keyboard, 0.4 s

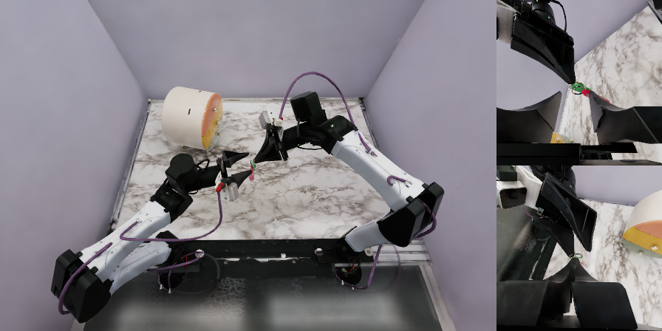R 29 558 342, -92 32 -22, -22 2 97, 2. L -5 578 330, 97 1 25, 15 76 -64, 56. Camera 852, 0 87 49, 100 0 0

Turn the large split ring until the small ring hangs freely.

R> x2 L> f1 w2 k15 e1 l6
